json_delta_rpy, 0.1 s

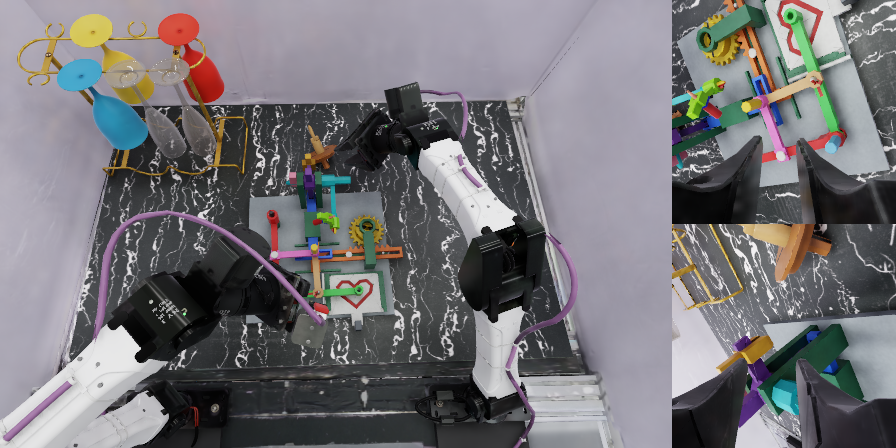R 518 -46 147, 44 53 -72, -42 -59 -69, 36. L 204 56 223, 13 -66 -74, -85 31 -42, 26. Camera 73 -3 839, 37 -2 -93, -2 -100 1

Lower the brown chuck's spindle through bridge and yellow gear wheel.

{"right": {"position": {"x": 1.0, "y": -0.2, "z": -0.8}, "rotation": {"roll": 0.6, "pitch": 0.6, "yaw": -1.5}}, "left": {"grip": 0.29}}
